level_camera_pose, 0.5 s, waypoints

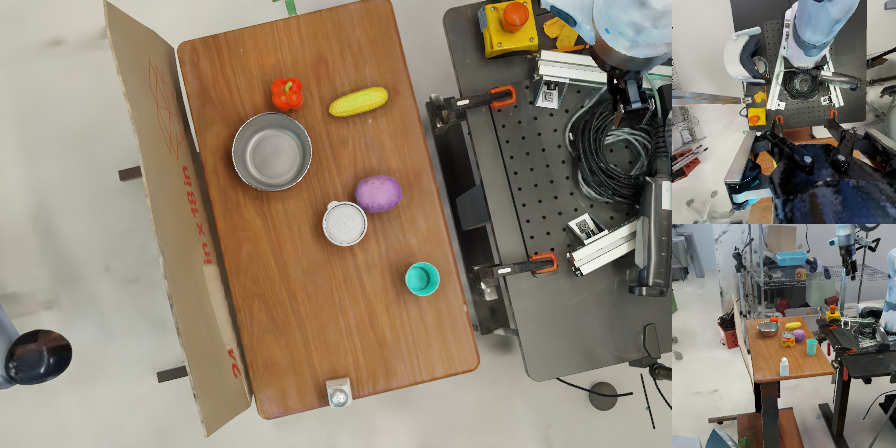R 320 858 236, 22 98 1, 14 -2 -99, 87. Camera 1156, 0 100 7, 100 0 0
R580715309522598501514498401087

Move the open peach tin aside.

R564721301516599500480503402087
